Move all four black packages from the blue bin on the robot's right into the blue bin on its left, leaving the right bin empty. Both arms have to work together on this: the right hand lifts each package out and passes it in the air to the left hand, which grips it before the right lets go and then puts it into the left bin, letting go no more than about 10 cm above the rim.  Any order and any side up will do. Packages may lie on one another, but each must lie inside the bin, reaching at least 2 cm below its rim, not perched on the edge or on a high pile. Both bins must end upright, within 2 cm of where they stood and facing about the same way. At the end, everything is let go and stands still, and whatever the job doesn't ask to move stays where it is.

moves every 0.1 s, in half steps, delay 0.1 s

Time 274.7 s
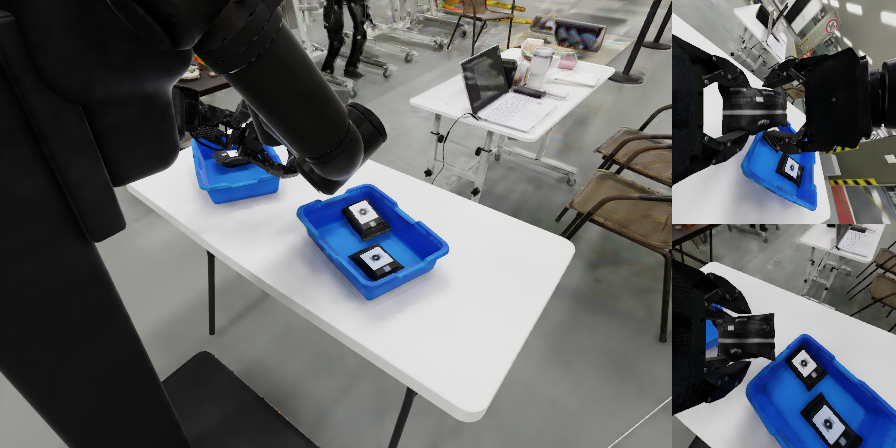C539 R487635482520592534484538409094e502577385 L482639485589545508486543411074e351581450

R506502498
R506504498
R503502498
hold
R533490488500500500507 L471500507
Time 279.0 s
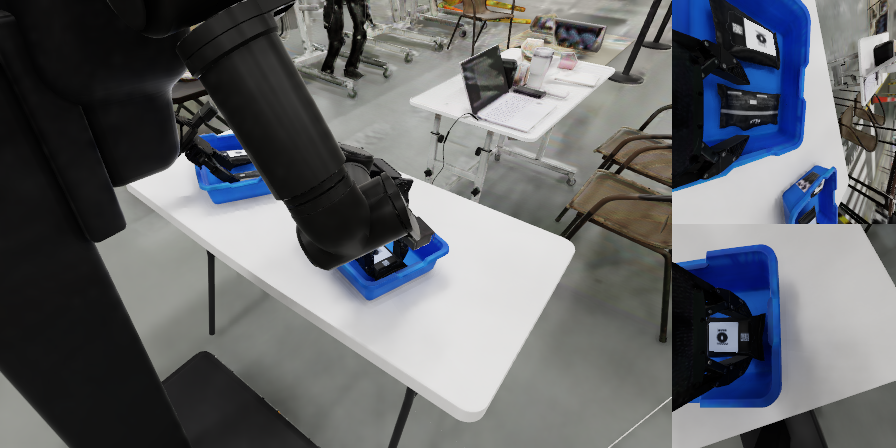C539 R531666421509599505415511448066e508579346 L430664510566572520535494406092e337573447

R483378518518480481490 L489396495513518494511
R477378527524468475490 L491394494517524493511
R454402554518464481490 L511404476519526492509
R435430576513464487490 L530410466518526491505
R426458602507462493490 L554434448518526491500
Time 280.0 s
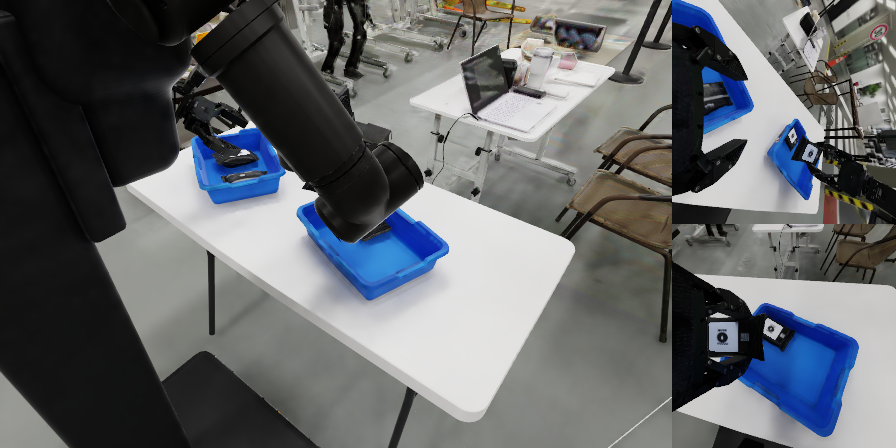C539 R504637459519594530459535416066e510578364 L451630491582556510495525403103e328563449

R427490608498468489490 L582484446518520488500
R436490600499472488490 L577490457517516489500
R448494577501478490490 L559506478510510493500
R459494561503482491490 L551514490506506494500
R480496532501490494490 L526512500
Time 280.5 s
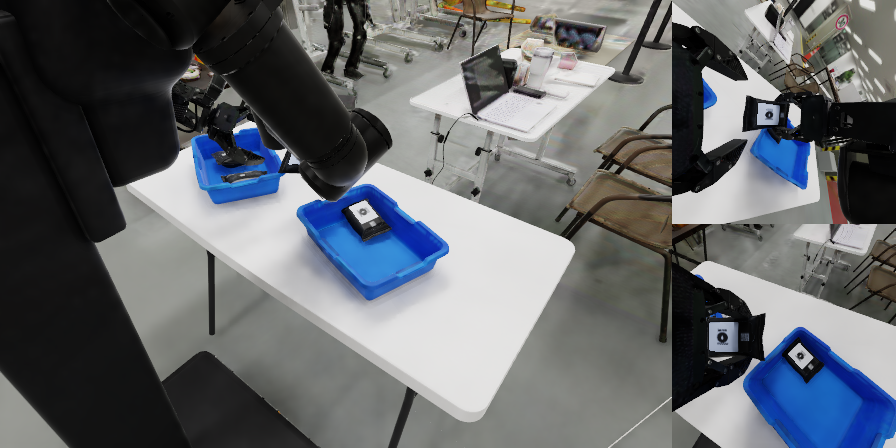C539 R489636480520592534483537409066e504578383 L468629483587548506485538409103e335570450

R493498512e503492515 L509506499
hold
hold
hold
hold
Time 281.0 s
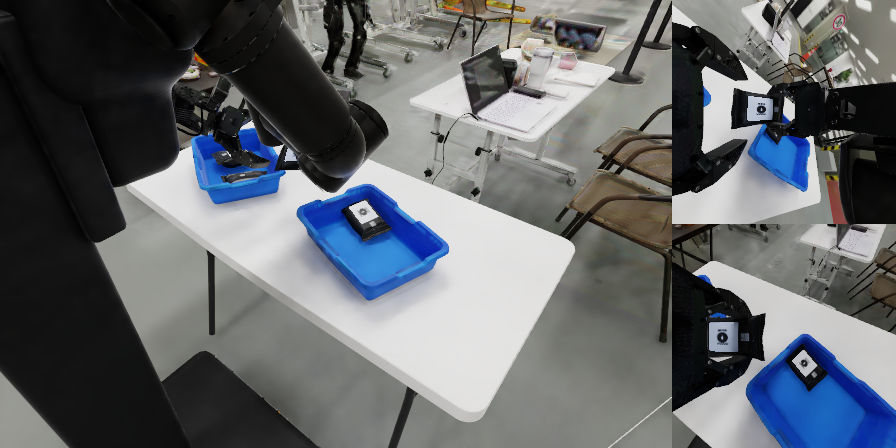C539 R488635482520592534485537409066e503577386 L469630482587548506485538409103e340574451

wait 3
L526520507502500499500
L552540514502502496500
L556540509501502497493
L546530508500500500493
L526514502500500500460
L507506500500500500460
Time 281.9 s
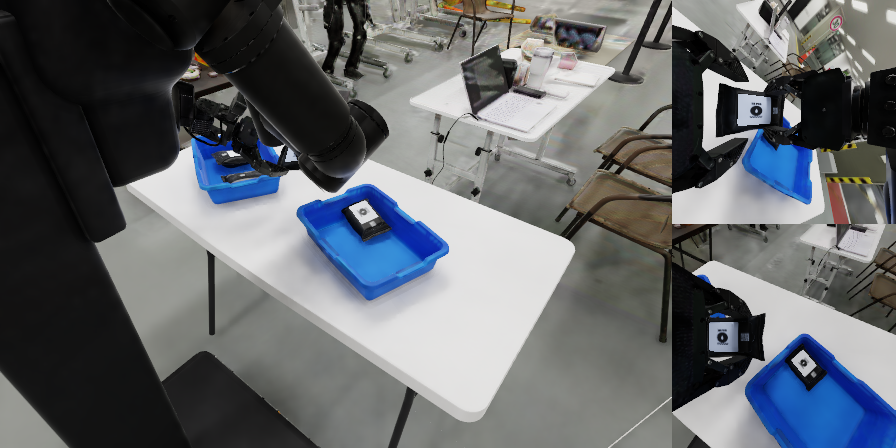C539 R488635482520592534485537409066e503577386 L480637484588546506485539409093e348579451

L500502500500500500460
L500500500500500500472
R496500501 L498500501498500501482
R496500501 L498500501498500501482
L498500501500500500482
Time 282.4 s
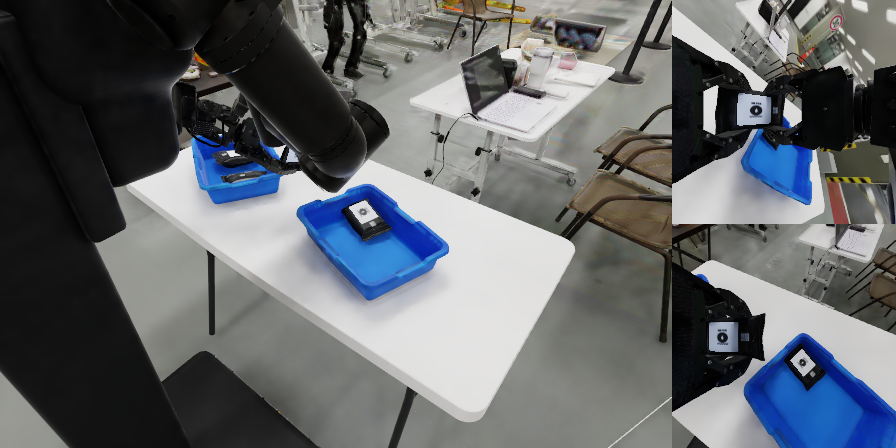C539 R488636482520592534484537409066e503576386 L480637484588547505485539409067e349580451

hold
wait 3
R498498501500500500530
R498500501500500500530
R499500498500500500525
R505502497500500500511
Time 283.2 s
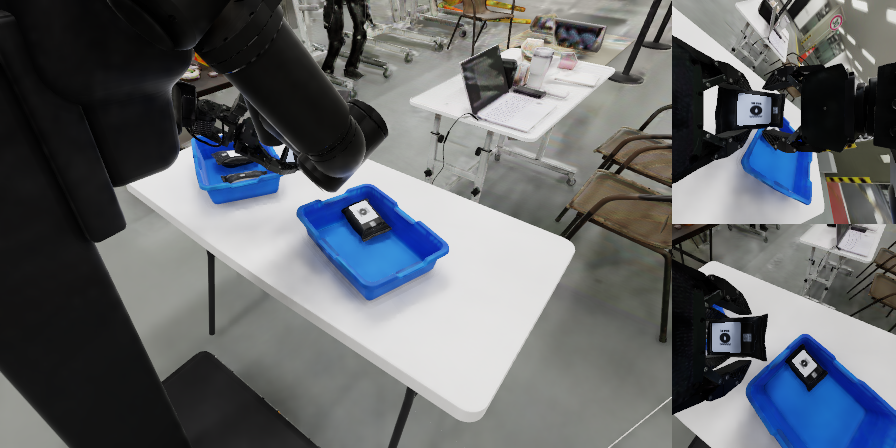C539 R487635482520592534485538409093e503577386 L480637484588546506485539409067e349580451

R505502497
R503502498
hold
hold
R529490490500500500507 L465500509
R559480480500500500507 L431498519
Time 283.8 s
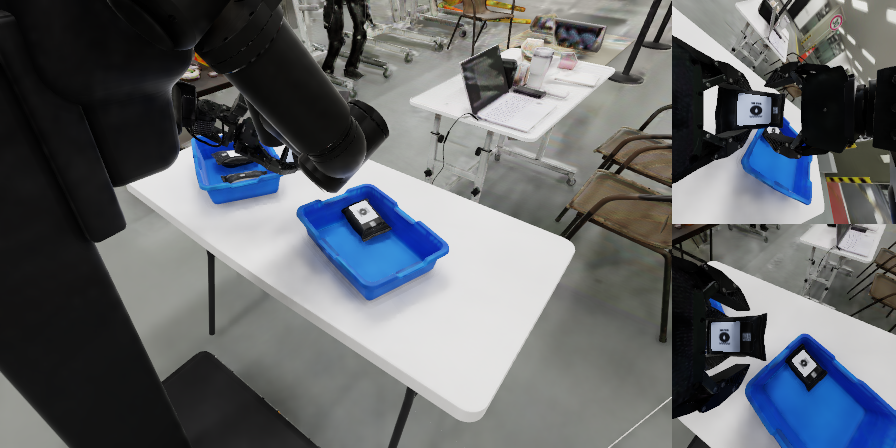C539 R488635481519592534485537408096e504576384 L478637484589546505485539409067e346578451

R582488468497520507506 L398506546488486508490
R583500462497536514500 L388510559477474513490
R571522458495546518500 L389514576474468515490
R563540454493552519500e501502494 L395518584473466513490
R551552454490554518480e493502504 L398518592474466512490
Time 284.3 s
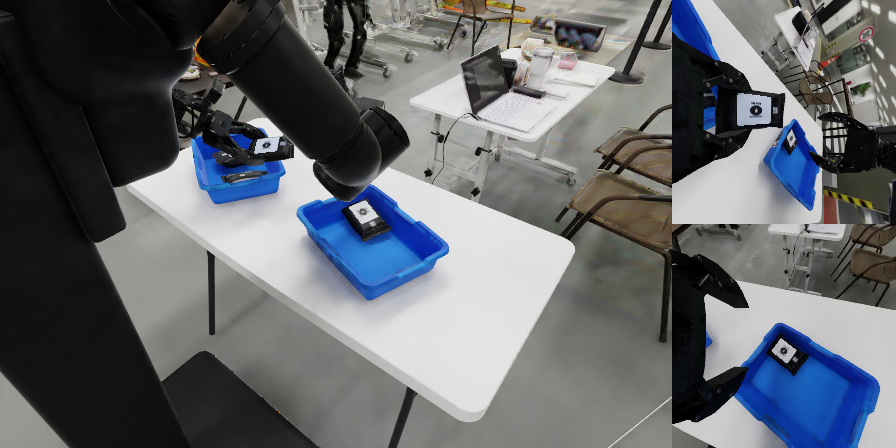C539 R507638471517595525453530417103e508576379 L452640500582556514503520402067e335569451

R551552457490552514480 L397520594474464512490
R546552460492552513483 L404520590477464513490
R542556458492552513492 L409518584479466512490
R536548464492544510500 L427514567483472507490
R530540469494538509500 L441510556489478505490
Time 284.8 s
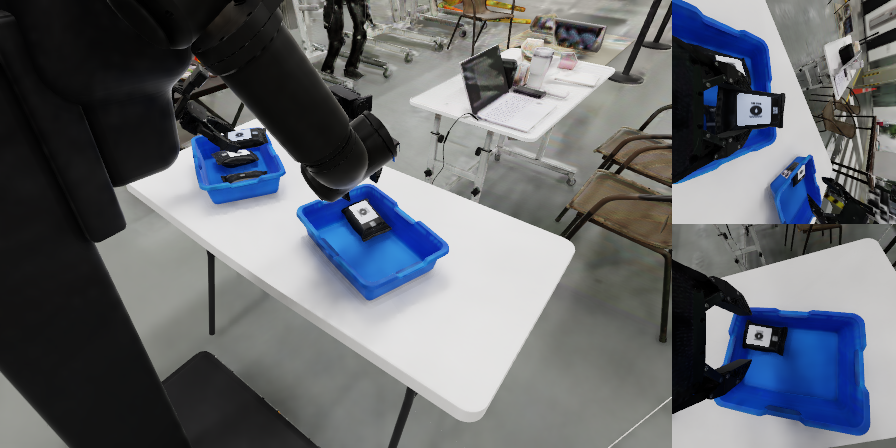C539 R519650461515598511419518444083e504578381 L429645521571567524531501405067e331565451

R515522483496520505500 L470506527494488502490
R504508495498506501500e503496505 L491502508
hold
R503498501
hold
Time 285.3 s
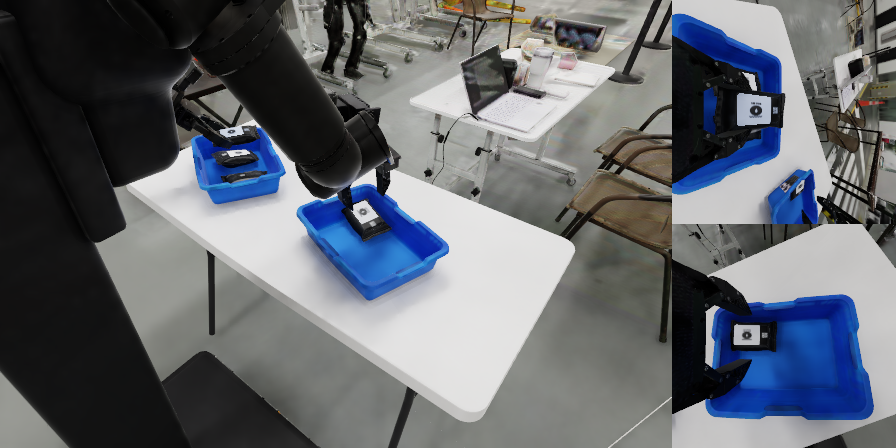C539 R521653459513599508414515451083e502578383 L425646525569568526536499407067e331566451

hold
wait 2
R502526503 L502530499
R507554507502498496500 L501560497
R504574502 L500578493
R502580499500498500500 L501576497
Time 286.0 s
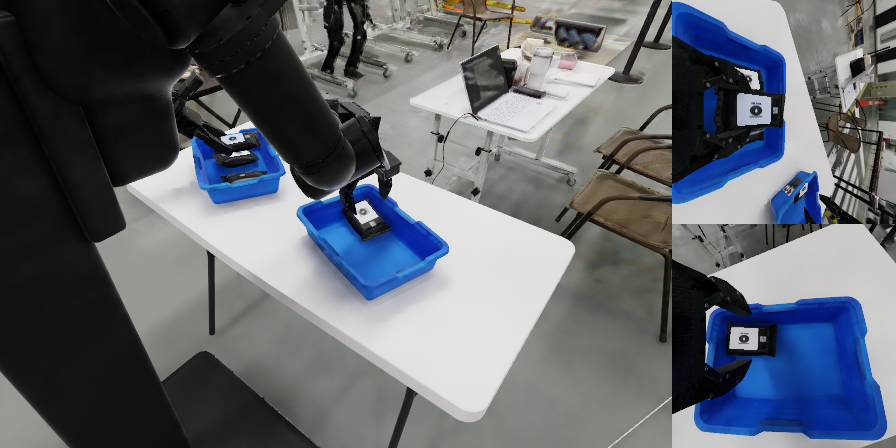C539 R523662461516598510416519450083e500579383 L425655524569568526536499407067e334569451

R503568498 L501562502
R501558497 L501552502
R502544499 L501538502
R500536500 L502532499
R500518500500500500465 L501516502501500502519
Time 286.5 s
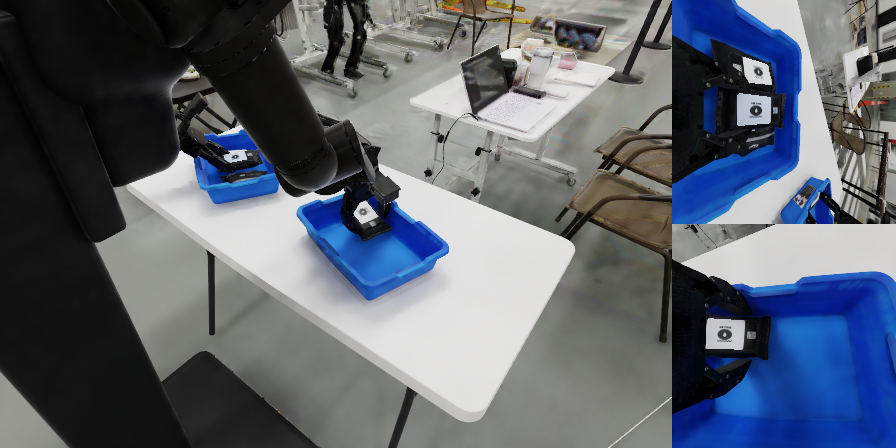C539 R524675461516598510416519449083e495580386 L425667524569568526536499407067e341575451

R497506499500500500465e507496503 L501506502501500502519
R498500501500500500472e508496502 L502500503500500500516
R500500500500500500478 L501500502500500500507
R499502498500500500478
R499502498500500500478
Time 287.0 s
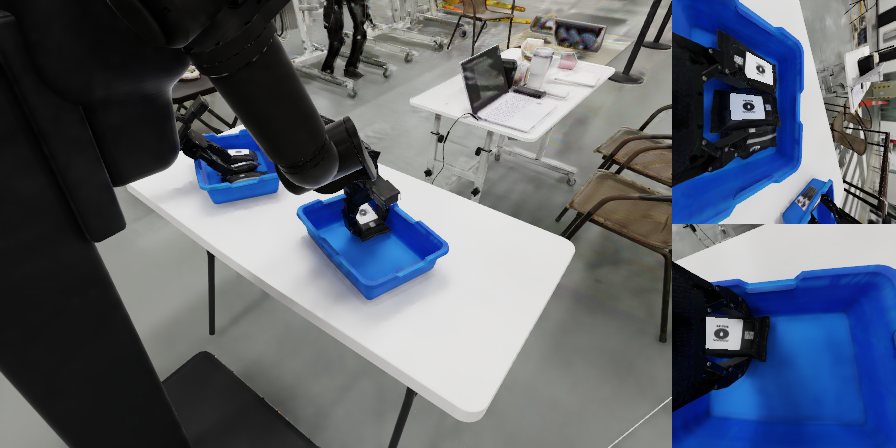C539 R524675461517598510416520449070e495580386 L425668524569568526536499407084e341575451

hold
hold
R496478498 L496466498
R496456493 L491430497
R498428494 L488392496506508498519
R499412491 L487376492509516499519
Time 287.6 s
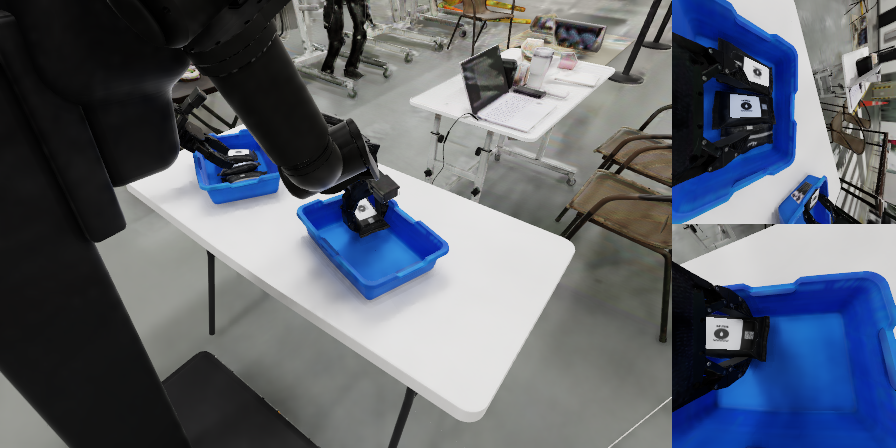C539 R522668459516598509415518450070e499580382 L424656523569568525535499406087e335569451

R497396495504480495490 L509380470512524499516
R498388497508460490490 L532388450514528500507
R483394507511454483490 L560420424515528497500
R463402520516454480490 L578442415515528497500
R433430544513454484490 L588460404514528496500
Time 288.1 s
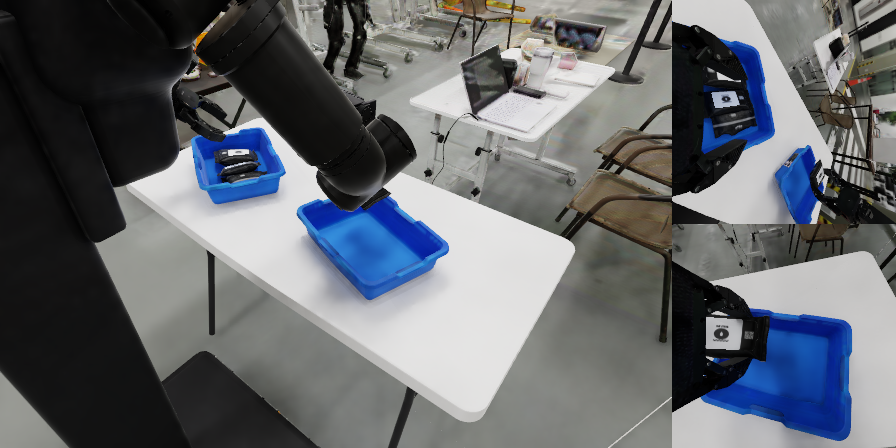C539 R518642460520596521435529430070e511576375 L433633511575564518513511402103e325557453

R421458555507456488490 L592460403514528496500
R413476567501456490490 L592462403514528496500
R411484573498456489490 L594458407516528495500
R423488565499462488490 L592470415514526493500
R433490559501466487490 L591476423514524493500
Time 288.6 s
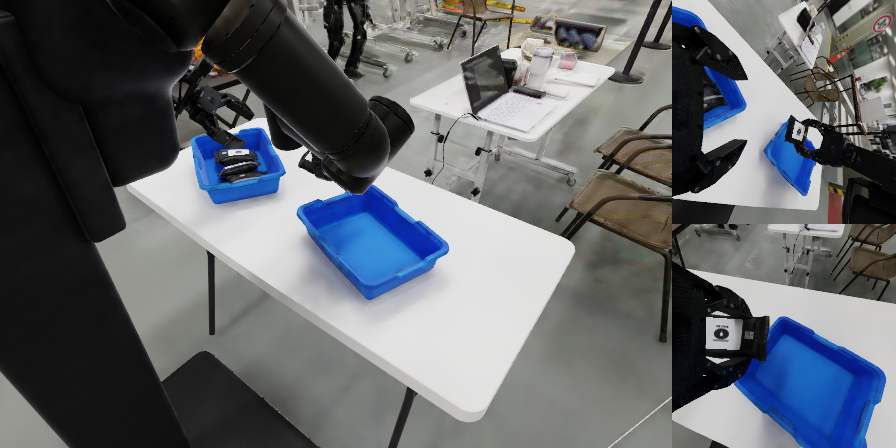C539 R497636474519594530469535412070e511573382 L456624488580560508491525404103e329560456

R447492547502474489490 L578498451509516496500
R457492540503478491490 L566512473505512497500
R478496522503488493490e500488522 L535514491502506499500
R496498508e506490513 L512504499
R505496504
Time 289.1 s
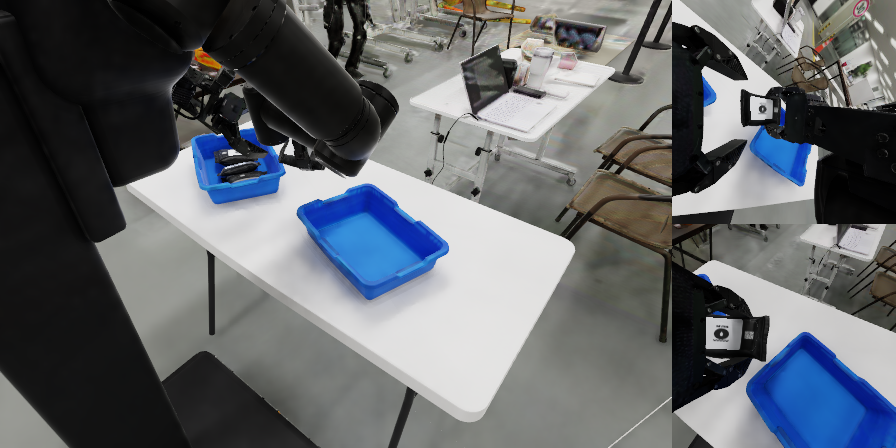C539 R487636481520592534485537408070e508572389 L468625482582558504483530406103e337568458

R505496504
R503498501
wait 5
L518520505509498496500
L534542508519498492500
L540550500514498493500
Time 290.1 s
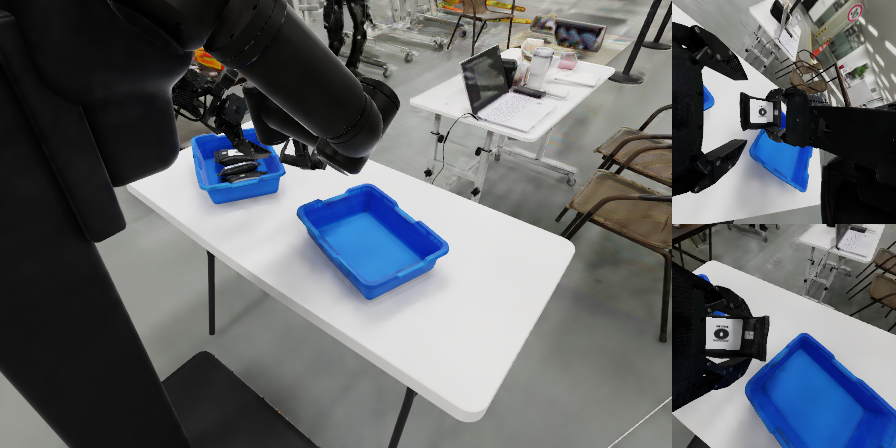C539 R488635482520592534485538409070e508571390 L472628484583555509485538409103e340570457

L540544502511498495500
L537530505506500498492
L530524502501500502492
L517510503500500500460
L504504499500500500460
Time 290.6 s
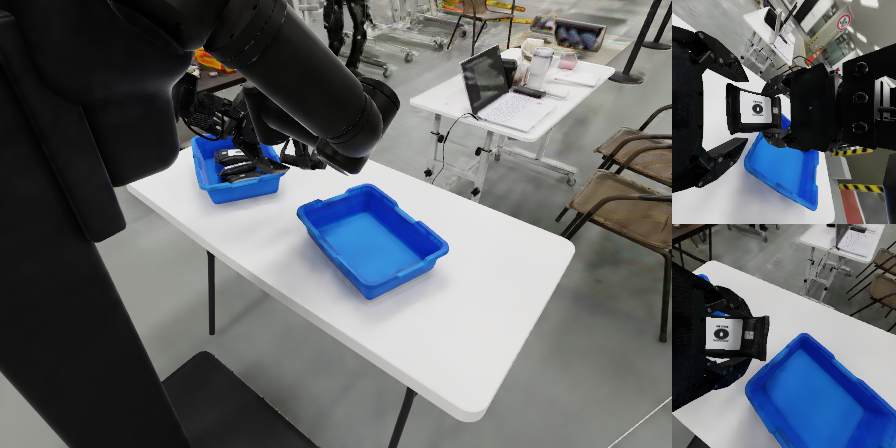C539 R488635482520592534485538409070e509571390 L480635484584552512486543411092e347577455

L500502500500500500460
L500500500500500500473
R497500502 L498502501500500500477
R497500502 L498502501500500500477
R497500502 L498502501500500500477
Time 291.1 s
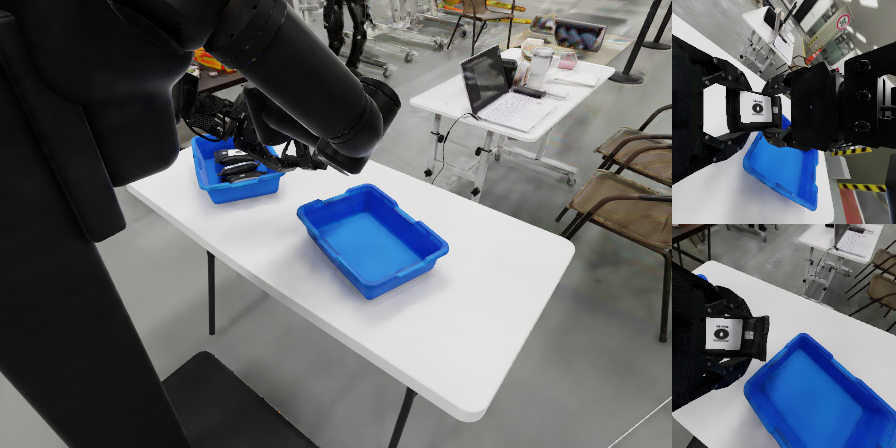C539 R488636482521592534484538409070e509571390 L480635484584552512486543411072e347577455

hold
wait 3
R498498501501500502527
R498498501501500502527
R500498500500500500522
R505502497499502498509
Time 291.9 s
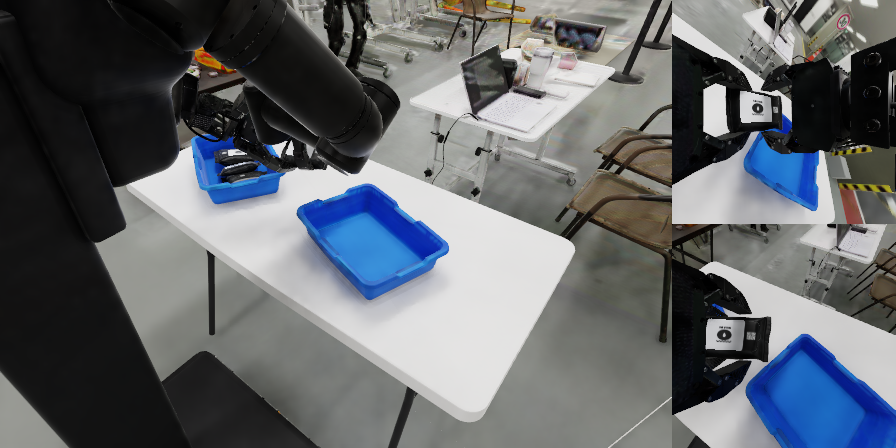C539 R487635482520592535485538409094e508571390 L479635484584552512486543411071e347577456

R505502497
R503502498
R503502498
hold
R523494492500500500508 L473498506
R543484486500500500508 L442498514
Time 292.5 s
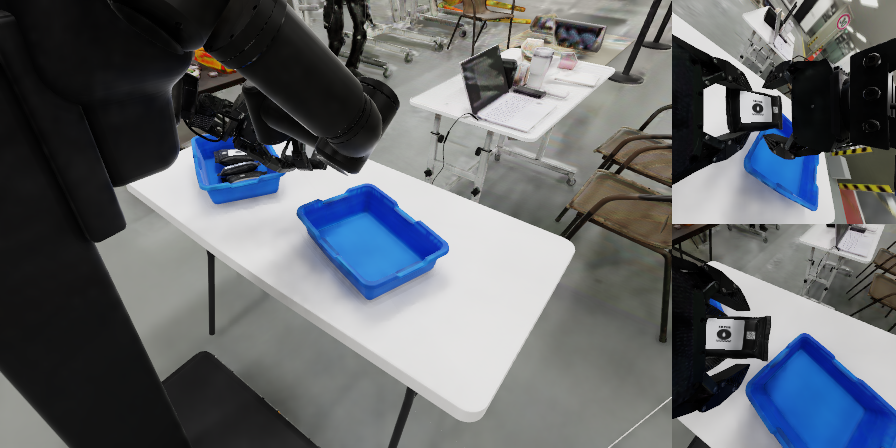C539 R488635481520592534485537408096e511570388 L478635484585552511486542410071e345575455

R565474471500500500506 L410504531489488505490
R571470463 L397510539476478507490
R573474444 L393516552471470507490
R567474434 L394522561468466507490
R559480425 L398526563467464508490
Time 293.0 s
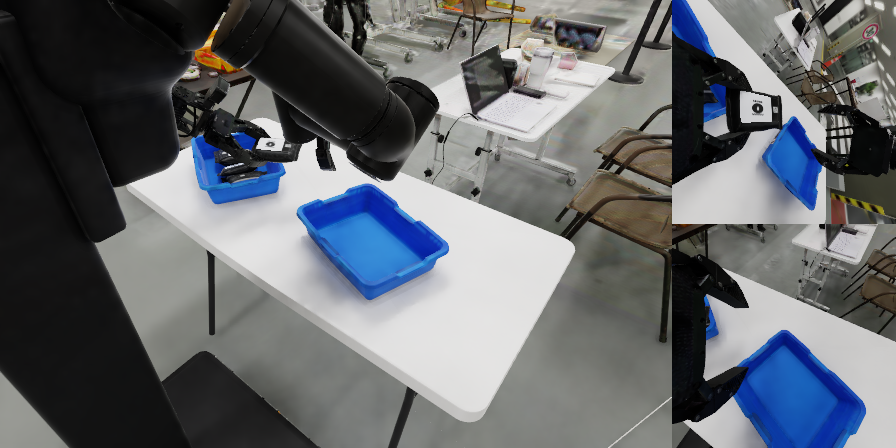C539 R505629470520592534485537408103e522566376 L454638494580558515503522402071e333566454

R552484423 L395530567467462508490
R542488426 L405528560471464507490
R536490435 L412526556476468507490
R528492448 L430520544481474503490
R525492457 L442516539485478503490
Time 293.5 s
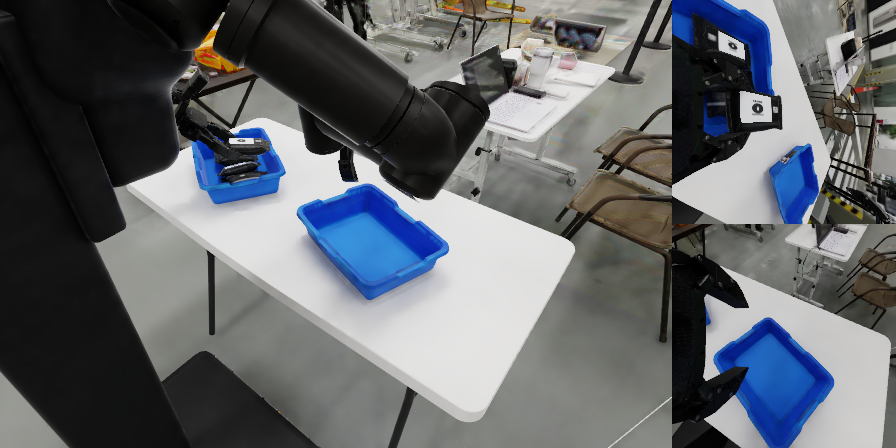C539 R516626454520592534485537409103e530561359 L432645508571567522531498405071e327562450

R511494476e513482477 L470508520491488501490
R503498491 L488502508
hold
hold
hold
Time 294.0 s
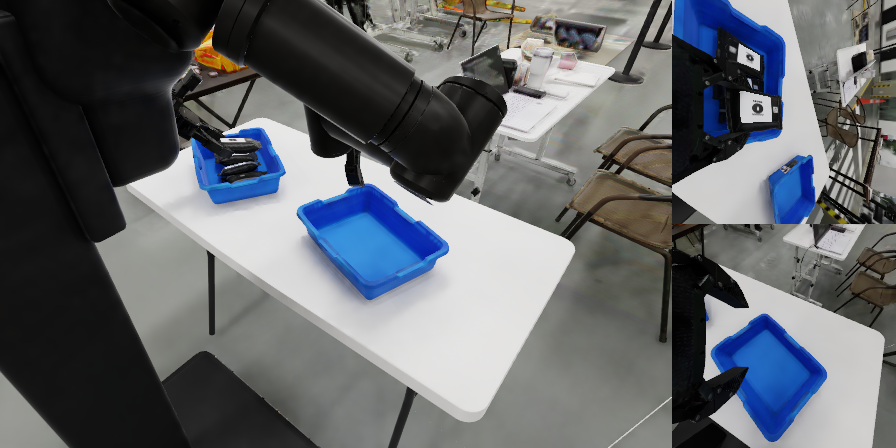C539 R517625451520592534485537409103e532558355 L428646510570568523536495407071e327563449

hold
L500538500
L501574502
L501588497
L502574499
L501556502
L501544502
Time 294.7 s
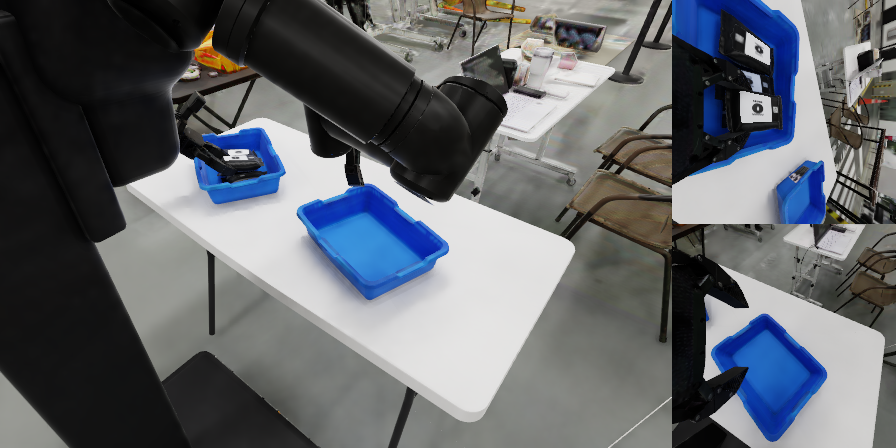C539 R517625451520592534485537409103e532558355 L428663510570568523536494407071e333569448

L501524502500500500519
L500510500500500500519
L499504498500502500516
L502500499500502500508
hold
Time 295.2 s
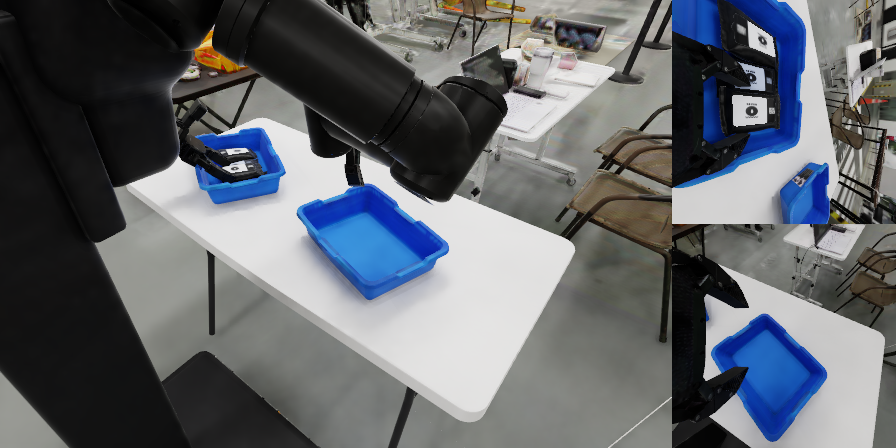C539 R517625451520592534485537409103e532558355 L428666511570568523536494407089e335571447

hold
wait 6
L494466499
L491432497
L478396495
L469382489
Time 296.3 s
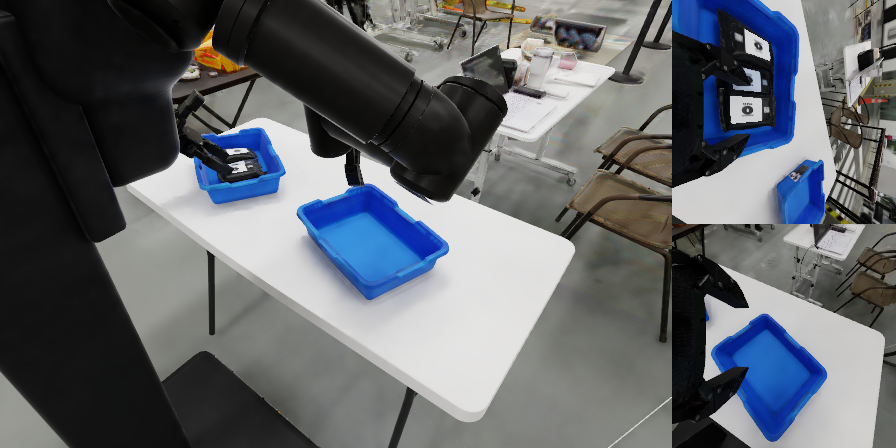C539 R517625451520592534485537409103e532558355 L426654510570568523536494407089e329564447

L455386486
L447398482
L447424482
L455440486
L474470493
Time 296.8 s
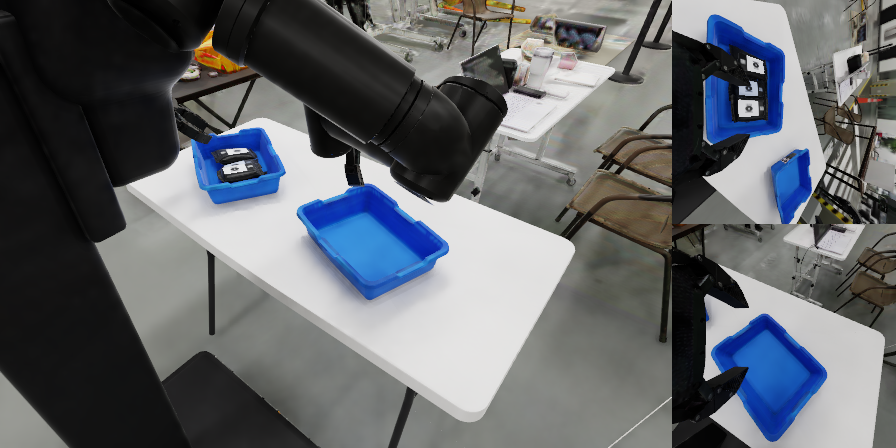C539 R517625451520592534485537409103e532558355 L416631506570568522535494407089e317548444

L489490498
hold
hold
hold
hold
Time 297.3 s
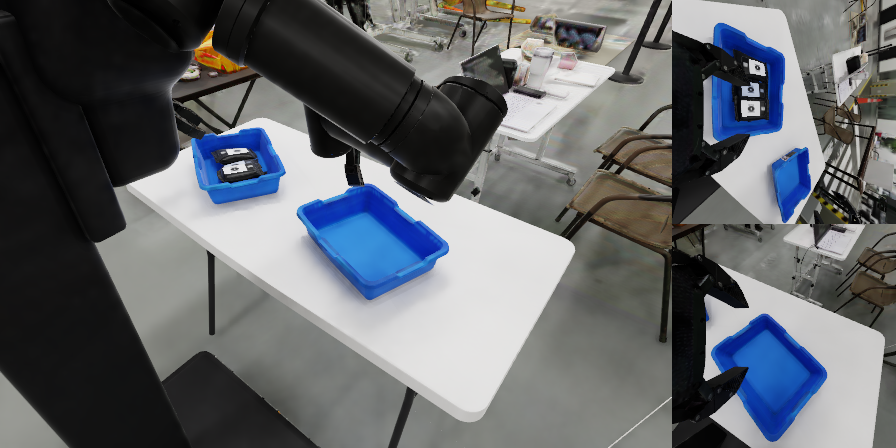C539 R517625451520592534485537409103e532558355 L415630506570568523536494407089e315546441

hold
hold
hold
hold
hold
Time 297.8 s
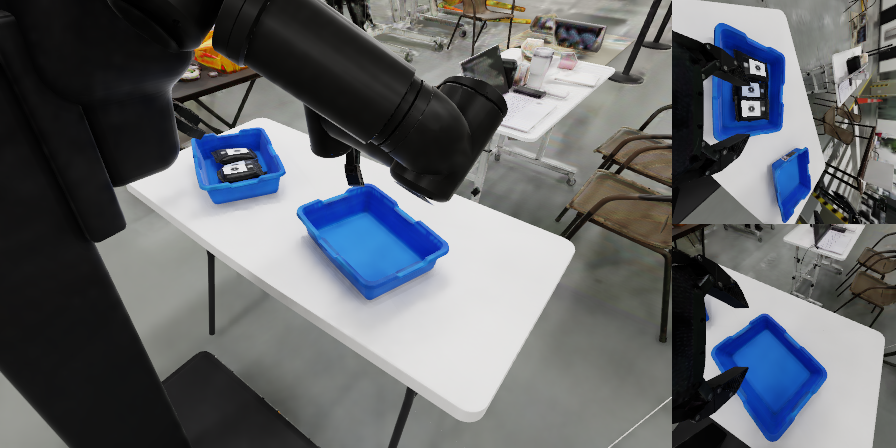C539 R517625451520592534485537409103e532558355 L414630506570568523536494407089e315546441

hold
hold
hold
hold
hold
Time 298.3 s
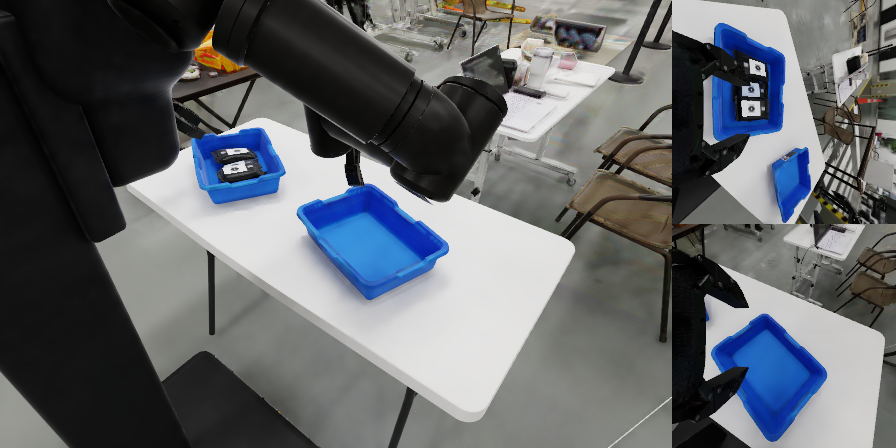C539 R517625451520592534485537409103e532558355 L414630506570568523536494407089e315546441

done
